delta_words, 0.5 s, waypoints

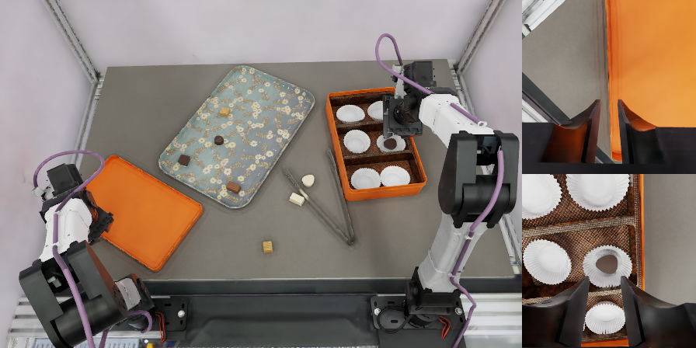R 318 869 607, 1 88 47, 100 0 -2, 41. L -426 897 351, -35 91 21, 54 1 84, 23. Camera 951, -3 87 49, 100 4 0

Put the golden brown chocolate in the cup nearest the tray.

R left 169 up 25 near 138 tipaway 3 ccw 1 close 1 L right 0 tipaway 0 close 1
